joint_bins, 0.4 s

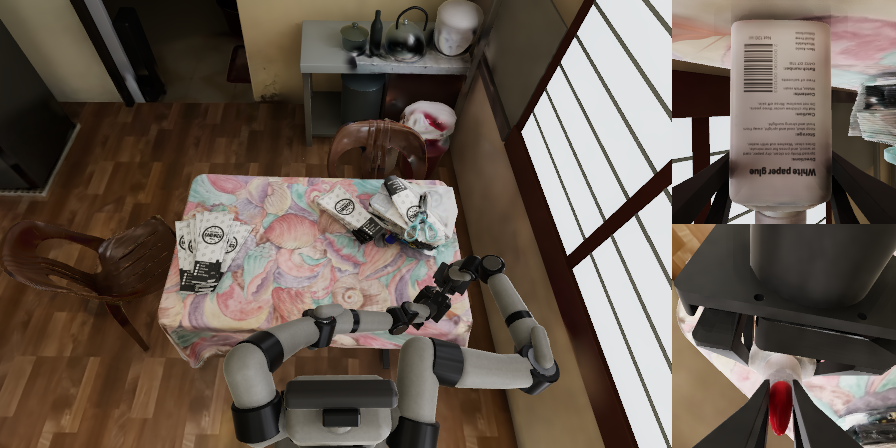R joints -19 77 -20 -104 -29 -45 -72, 397 -360 133, -1 1 -100, 59 80 0, 14. L joints -34 -30 -99 -40 -116 6 -29, 402 -362 79, 62 -64 -45, 72 69 1, 55. Camera -117 24 1318, 54 -3 -84, -1 -100 2

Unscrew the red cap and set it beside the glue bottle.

122 116 134 140 115 86 128 0 128 128 128 128 128 128 128 120
